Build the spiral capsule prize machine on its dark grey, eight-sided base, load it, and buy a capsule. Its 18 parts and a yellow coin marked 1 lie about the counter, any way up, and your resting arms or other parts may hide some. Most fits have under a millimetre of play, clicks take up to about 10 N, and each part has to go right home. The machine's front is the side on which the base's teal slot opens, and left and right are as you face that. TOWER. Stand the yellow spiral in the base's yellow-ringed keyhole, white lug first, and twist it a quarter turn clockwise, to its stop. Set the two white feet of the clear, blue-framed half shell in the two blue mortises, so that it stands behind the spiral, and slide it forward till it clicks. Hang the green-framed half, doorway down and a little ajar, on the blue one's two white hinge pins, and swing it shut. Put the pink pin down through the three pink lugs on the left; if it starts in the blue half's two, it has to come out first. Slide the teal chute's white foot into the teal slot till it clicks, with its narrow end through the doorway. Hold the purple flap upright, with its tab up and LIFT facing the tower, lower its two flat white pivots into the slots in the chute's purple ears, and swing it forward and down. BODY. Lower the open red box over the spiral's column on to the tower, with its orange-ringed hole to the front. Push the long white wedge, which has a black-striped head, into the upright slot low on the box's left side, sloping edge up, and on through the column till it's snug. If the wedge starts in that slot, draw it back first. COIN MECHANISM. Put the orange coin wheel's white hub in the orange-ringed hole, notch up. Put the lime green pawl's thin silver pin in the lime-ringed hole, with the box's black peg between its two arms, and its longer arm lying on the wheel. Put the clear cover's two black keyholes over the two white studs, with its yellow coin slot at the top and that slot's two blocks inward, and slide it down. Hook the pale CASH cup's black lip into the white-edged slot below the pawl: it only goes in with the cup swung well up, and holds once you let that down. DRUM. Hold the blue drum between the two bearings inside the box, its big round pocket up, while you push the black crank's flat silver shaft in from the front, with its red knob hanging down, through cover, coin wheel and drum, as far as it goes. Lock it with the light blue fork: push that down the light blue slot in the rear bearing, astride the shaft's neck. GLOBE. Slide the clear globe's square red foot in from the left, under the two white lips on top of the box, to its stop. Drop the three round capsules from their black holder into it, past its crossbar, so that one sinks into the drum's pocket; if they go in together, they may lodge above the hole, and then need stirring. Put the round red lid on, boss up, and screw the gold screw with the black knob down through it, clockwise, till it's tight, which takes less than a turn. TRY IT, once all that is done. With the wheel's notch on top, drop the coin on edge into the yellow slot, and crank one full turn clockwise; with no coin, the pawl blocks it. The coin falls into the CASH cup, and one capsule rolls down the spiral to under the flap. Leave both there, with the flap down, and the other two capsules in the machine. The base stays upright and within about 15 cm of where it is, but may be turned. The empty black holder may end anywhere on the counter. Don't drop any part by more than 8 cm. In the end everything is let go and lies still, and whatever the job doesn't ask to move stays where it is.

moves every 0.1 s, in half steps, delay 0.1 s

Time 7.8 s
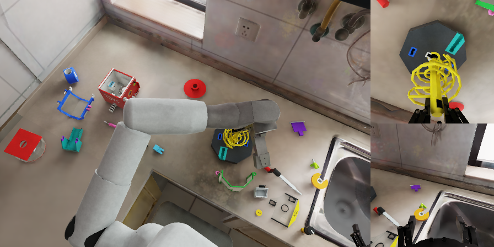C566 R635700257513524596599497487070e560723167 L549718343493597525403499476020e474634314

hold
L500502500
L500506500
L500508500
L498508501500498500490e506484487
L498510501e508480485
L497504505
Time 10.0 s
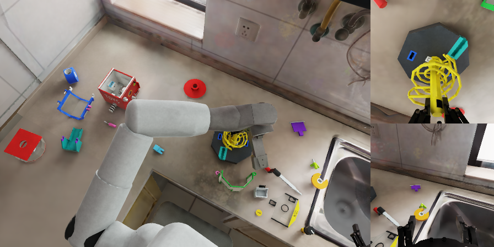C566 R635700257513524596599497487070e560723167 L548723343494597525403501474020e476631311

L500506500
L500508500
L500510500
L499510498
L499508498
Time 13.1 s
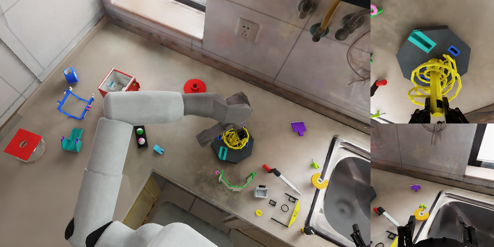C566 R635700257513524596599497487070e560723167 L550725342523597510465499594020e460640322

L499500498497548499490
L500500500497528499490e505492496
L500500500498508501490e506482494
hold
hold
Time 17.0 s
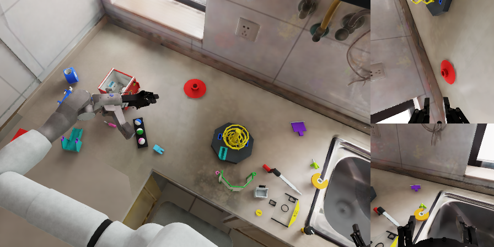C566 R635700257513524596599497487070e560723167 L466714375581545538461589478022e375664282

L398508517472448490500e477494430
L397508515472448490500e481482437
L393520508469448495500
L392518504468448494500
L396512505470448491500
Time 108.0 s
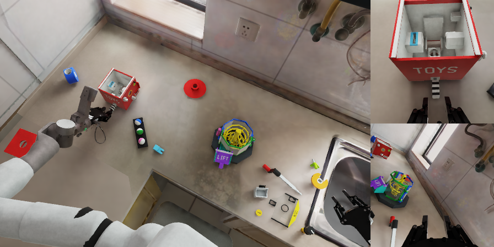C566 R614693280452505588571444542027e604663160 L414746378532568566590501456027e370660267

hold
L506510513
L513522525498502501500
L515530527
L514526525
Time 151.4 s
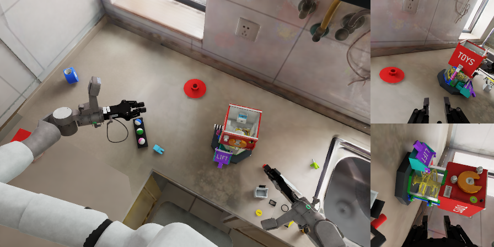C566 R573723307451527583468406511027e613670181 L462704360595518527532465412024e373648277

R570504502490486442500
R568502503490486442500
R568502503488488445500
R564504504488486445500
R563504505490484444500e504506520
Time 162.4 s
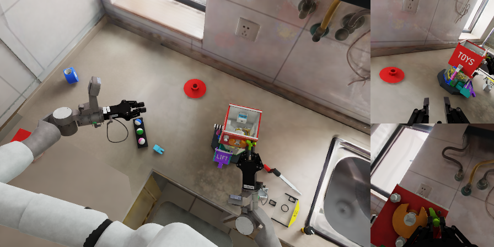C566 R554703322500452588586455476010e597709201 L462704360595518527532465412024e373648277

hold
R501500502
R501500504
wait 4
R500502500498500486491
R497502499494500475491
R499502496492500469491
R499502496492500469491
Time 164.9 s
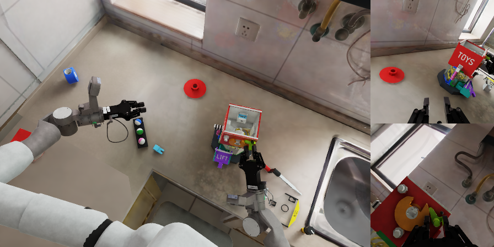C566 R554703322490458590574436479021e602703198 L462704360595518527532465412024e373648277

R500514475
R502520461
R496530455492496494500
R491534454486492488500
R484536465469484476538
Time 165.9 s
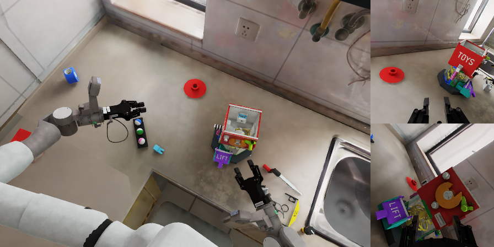C566 R549718308463505593551418525059e610683183 L462704360595518527532465412024e373648277

R537512479458482463500
R555516476458486461500
R580516474457498459500
R594516473459510459500
R591512468458518463500
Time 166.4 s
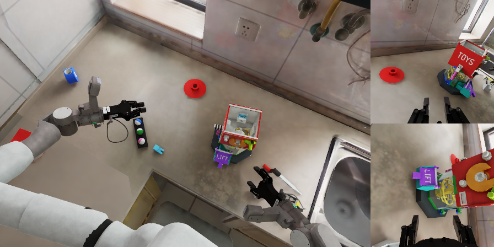C566 R564726299467560573518428567059e612671177 L462704360595518527532465412024e373648277

R581512463456522468500
R568510457456524474500e504514520
R560510453455524479500e507524534
R547518445453526484500
R543522440449530487500
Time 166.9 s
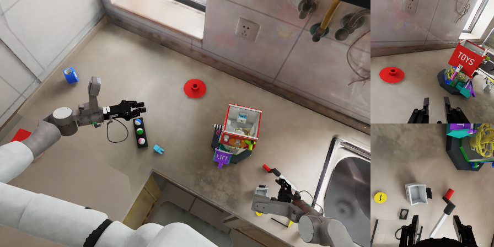C566 R583732285498591542523459588059e613670182 L462704360595518527532465412024e373648277

R535522440451532493500
R529526440452532495500
R519532448459528497500
R524530450461528496500e512424555
R520518472475518495500
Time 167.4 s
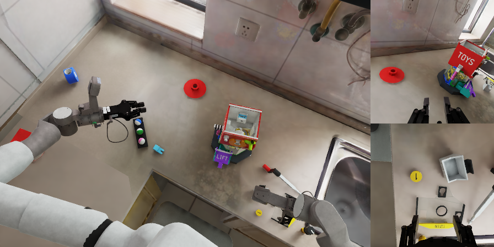C566 R588741269506600501546496589059e615667194 L462704360595518527532465412024e373648277

R513512489488510496500
R504508492494506500500
R501504497
hold
hold
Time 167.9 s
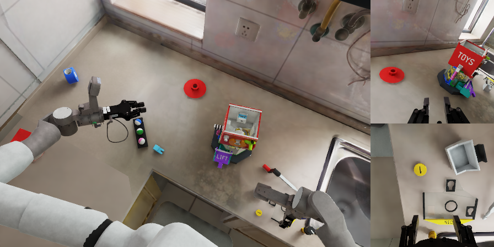C566 R589742268508600495550500586059e616662199 L462704360595518527532465412024e373648277

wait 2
R501518497
R503538497
R502546493
R499544492
R500538494e501492508
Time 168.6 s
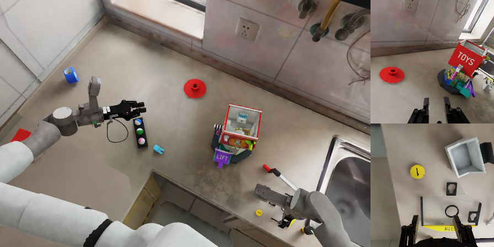C566 R590748268508600496551500586059e616664199 L462704360595518527532465412024e373648277

R500536494e501488510
R506516500
R504506499
hold
hold
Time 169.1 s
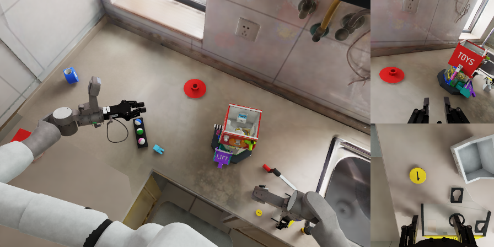C566 R590754267508600495551501586059e616663201 L462704360595518527532465412024e373648277

hold
R501500502502498499460
R501500502502498499460
R500500500500500500460
R500500500500500500460
R500500500500500500460
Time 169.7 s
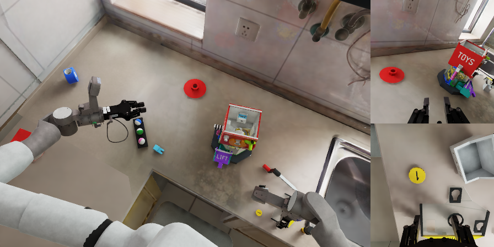C566 R590754267508600496550500587054e616663200 L462704360595518527532465412024e373648277

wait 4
R500494500
R500488500
R500472500
R500460500
R505448509505496496490e499462492
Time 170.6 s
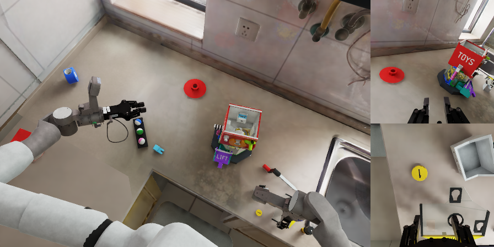C566 R590749266507600495550501587054e616661199 L462704360595518527532465412024e373648277

R509444516511494494490e498458488
R526442542526480483490
R538446563539470477490
R531456570541466476490
R527466571541466476490
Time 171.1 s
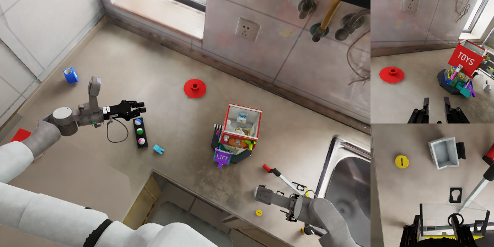C566 R597737278521596521531473591053e615656193 L462704360595518527532465412024e373648277

R519472572539464479490
R515476571537464479490
R507476567537462479490
R502476563536462482490
R495476556534462482490
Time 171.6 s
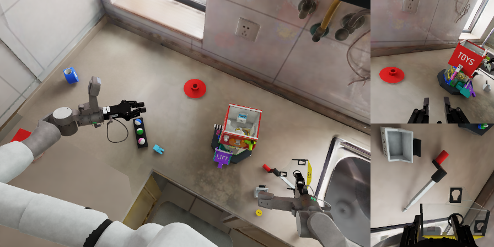C566 R600729296524578558495441581053e615658186 L462704360595518527532465412024e373648277

R493474555536462480490
R486476549534460481490
R482478542531460479490
R480480536530460475490
R475482531529460474490
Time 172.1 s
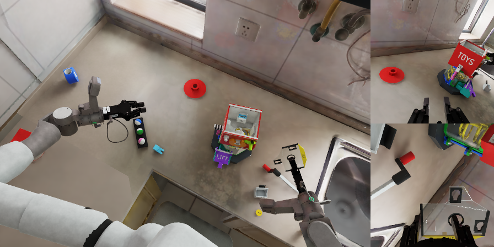C566 R596720311509550586456425549053e614661181 L462704360595518527532465412024e373648277

R470486523526462470490
R466490518525464467490e502516506
R459492509525470462490e502518506
R459494503526476458490
R449492492527482455490
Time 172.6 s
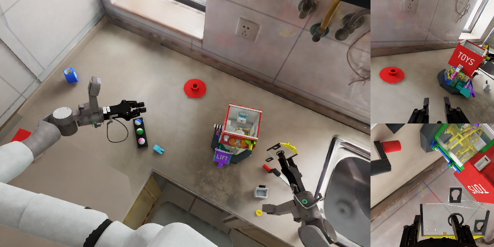C566 R587715316492527596423438511053e614663183 L462704360595518527532465412024e373648277

R447488486529488455490
R431484476530492457490
R423480471532496458490
R403478467533492460490
R390478467534490462490
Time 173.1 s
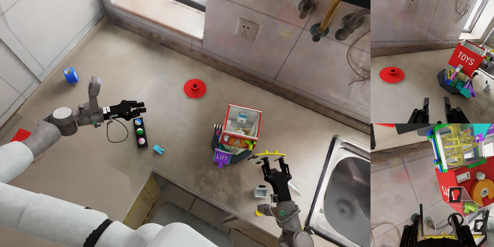C566 R573709312491501600403477492053e614666188 L462704360595518527532465412024e373648277

R400486491524494471490e502542556
R412496514514500479490e497546568
R445496526499524490490
R468502530485544501490
R468494523487540504490
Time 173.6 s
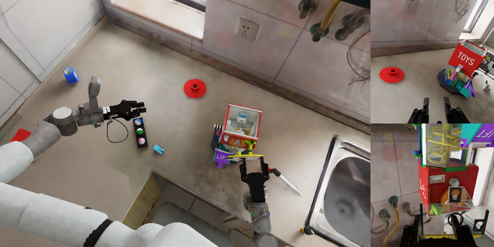C566 R556707314507494600400501507053e613678205 L462704360595518527532465412024e373648277

R467492521490532503490
R478496516492524502490e464572537
R480494511497514503490e466586492
R499504503497508503490
R500506500
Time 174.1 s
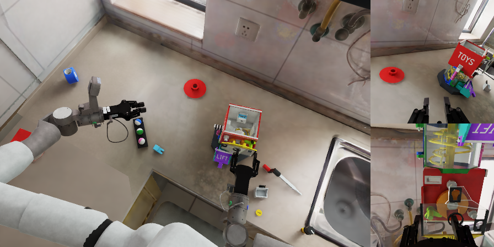C566 R552706317525499597403501525052e607691218 L462704360595518527532465412024e373648277

hold
hold
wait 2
R502500508503500501490
R504500513
R506500517503498501490
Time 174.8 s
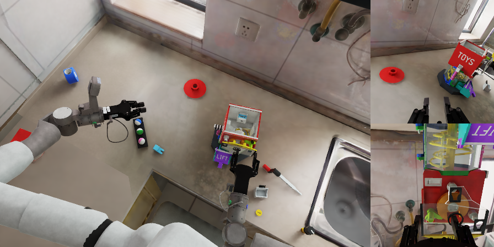C566 R552706318525500597403500525052e606693217 L462704360595518527532465412024e373648277

R504498518e496518480
R506496511e496518480
R504504501
hold
hold
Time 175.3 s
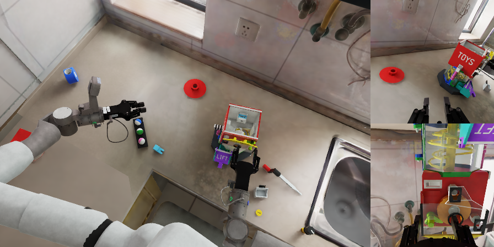C566 R553706320524499597403499524052e605695215 L462704360595518527532465412024e373648277

R500498500
R502498499500498500490
hold
Re499506492
R498496501e498508494
hold
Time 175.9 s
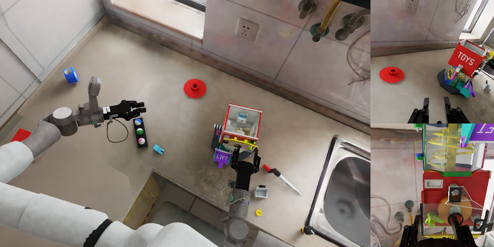C566 R553706320524499597403499524052e605695214 L462704360595518527532465412024e373648277

hold
R499500503
R502500506
R502500508
R502500508e492516490
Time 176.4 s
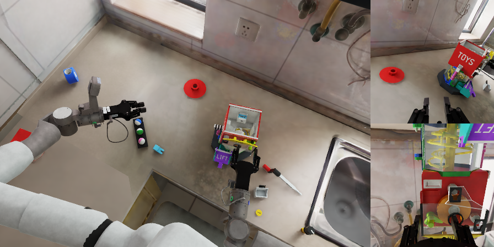C566 R553706321524499597403499524052e605696214 L462704360595518527532465412024e373648277

R502498508e492518490
R504502505
R502502508
R502502508
R502500508
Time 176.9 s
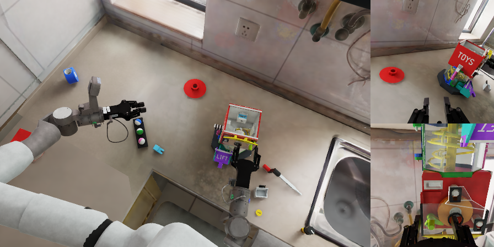C566 R553706322523499597403499523052e604698213 L462704360595518527532465412024e373648277

R502498508e493514492
R502498506e493514492
hold
hold
hold
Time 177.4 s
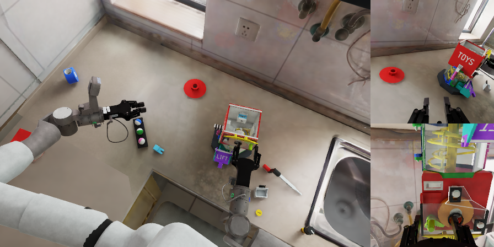C566 R554706323523499597403499523052e603699212 L462704360595518527532465412024e373648277

hold
R501500504
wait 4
R499502498
R499504496
R499508498
R499510498
R499512498
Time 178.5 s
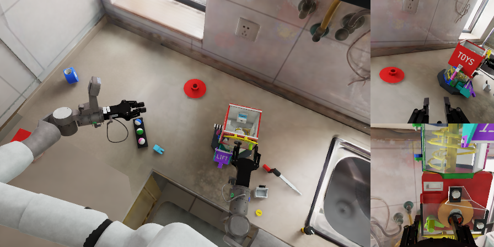C566 R554706323524499597403499524052e603700212 L462704360595518527532465412024e373648277

R499512498e492512490
R499512498e492514490
R502512499
R500512500
R499512498
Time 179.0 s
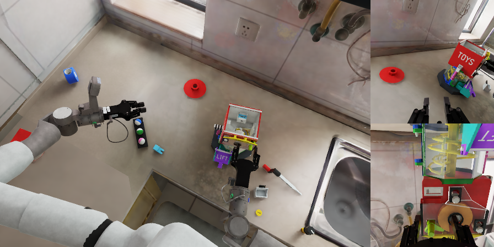C566 R554708323524498597403499524052e602701210 L462704360595518527532465412024e373648277

R499510498
R499510498
R499510498
R499510498
R499510498
R499510498
R499508498
R499508498
R500504500
R500500500500500500490
R500500500500500500514
R500502500500500500508
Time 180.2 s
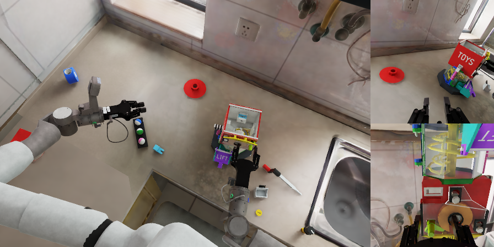C566 R554708323524498597403499524053e602702210 L462704360595518527532465412024e373648277

R500502500500500500506
hold
hold
hold
R498498492 L510504492501502504522
R496498487 L521508487502506508522
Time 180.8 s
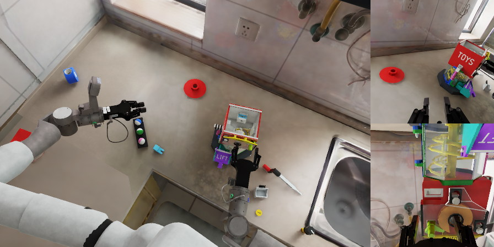C566 R553709323524498597403499524060e603701209 L462704359594518527532465412031e373648277

R493500473 L548516465506510511515
R493500460500498500500 L570522452507512515500
R509502457500474500500 L590526435507516515500
R527502460500454500500 L595526431507516515500
R569492454496462506500 L598528428505516515500
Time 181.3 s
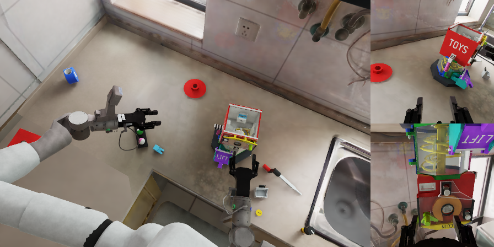C566 R551709315509498600400497509060e606696200 L476710350594529520528474408046e374649278

R582480454492472513500 L598526428506516513500
R600458478487486530500 L598526428506516513500
R618444501478500543500 L598526426504514513500
R612430516478502547500 L600524425506514513500
R605432518478502549500 L599524423506516513500
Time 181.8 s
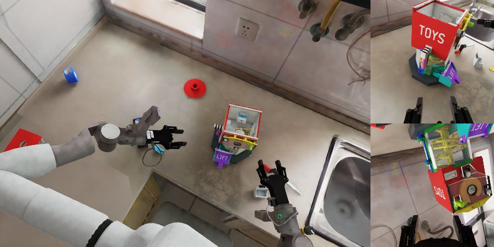C566 R574704310488515598408462495060e611670175 L502719331590542511519483403046e378659288

R600440516478502549500 L600522425506516513500
R594444511478502547500 L598520428506516513500
R587452503476502548500 L600520425506516513500
R583456496476502550500 L600522427508516512500e578622552
R577462485475502552500 L600522427506516513500e596630542
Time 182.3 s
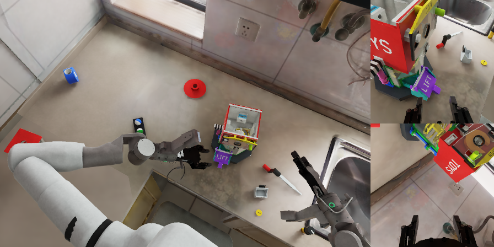C566 R594695310476531592436424510060e610664170 L526727314583555503508493401046e392678302

R572468476475502552500 L601524429502512512500
R563474467474502550500 L600528432506514511500
R558480460474502550500 L600530432506516513500
R552486447474502550500 L597536437505514515500
R549492438473502553500 L600538440506514513500e637554506
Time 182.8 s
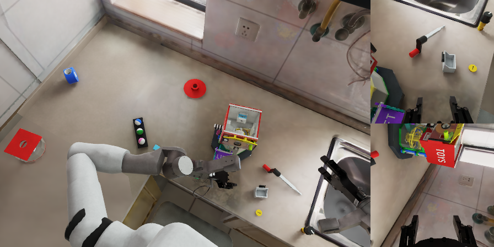C566 R607691301460538584475408530060e610663170 L547735299576564497499497400046e417700310

R543500427473502553500 L585540451506512511500e614534501
R539508420473502551500 L572542464503510510500
R529514427474500544500 L548532484502506508500
R522516438478500537500 L527524493
R511514463487502523500 L510512499
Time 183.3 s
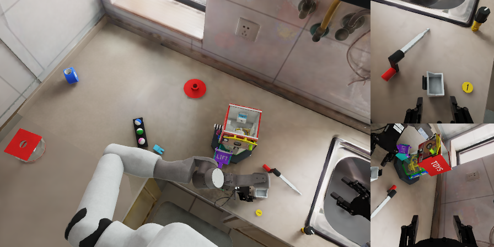C566 R614692282442534574519417553060e609663169 L565744290571571493491500400046e440706312

R508510480492502515500 L504504499e507480515
R502506493496500508500 Le503480516
R504504499 L500500506
L499502503
hold
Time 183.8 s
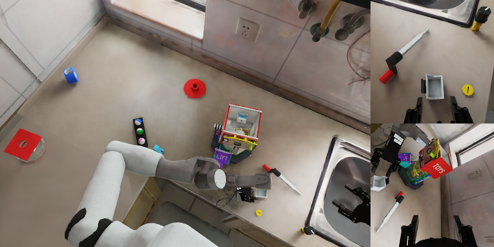C566 R615693280440533573524420556060e609663168 L566744290570571493490500400046e442705313

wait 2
L511514501
L523528499
L528530495
L527526493
L523524494
L522522495
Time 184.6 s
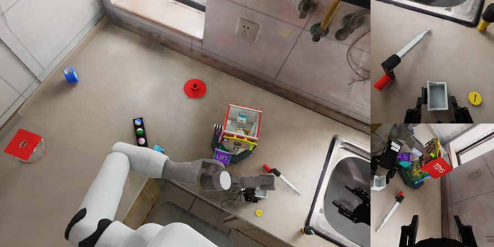C566 R615693280440533573524420556060e609663168 L571751290570571494491500400046e446706312

L513514496
L505504496
L503498497502500499460
L501498497502500499460
L501498496500502500466e504492505
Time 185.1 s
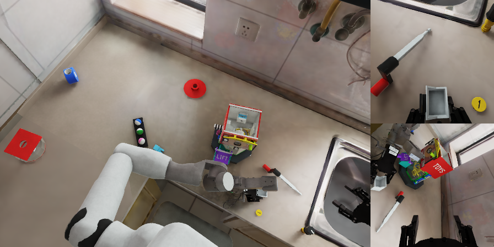C566 R615693280440533573524420556060e609663168 L573752290570571494491501400032e448706311

L501500496500502500469e502492506
L500500500500500500469
L500502500500500500469
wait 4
L500492500
L500486500
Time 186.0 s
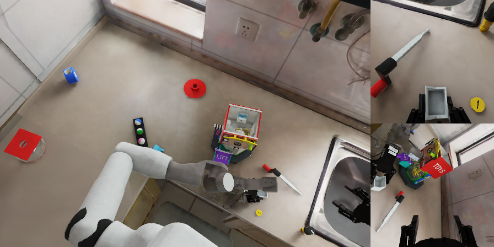C566 R615693280440533573524420556060e609663168 L573753289570571493490500400032e449705312

L501470502
L501456502
L507436508506500494490
L513424513513498489490
L521404527528498476490
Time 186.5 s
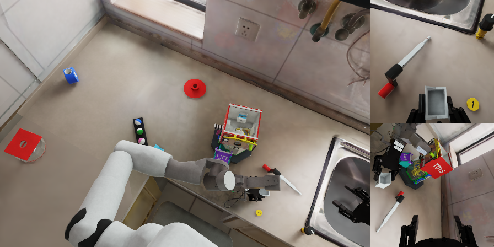C566 R615693280440533573524420556060e609663168 L574741291572569497491505401032e448702314

L528388535539500464490e490472520
L523386537546504462490
L517392532549506463490
L512396523550510465490
L508400518550512467490
